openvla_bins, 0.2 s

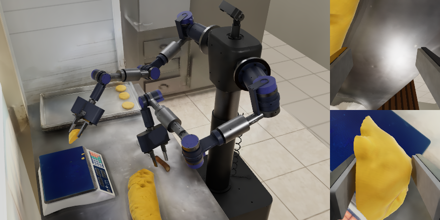R -447 112 1747, -47 88 -7, -85 -43 29, 43. L -20 249 1709, 27 93 24, 76 -36 55, 58. Camera 1310, 0 -83 -56

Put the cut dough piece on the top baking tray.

129 119 125 128 128 128 117 128 128 128 128 128 128 164
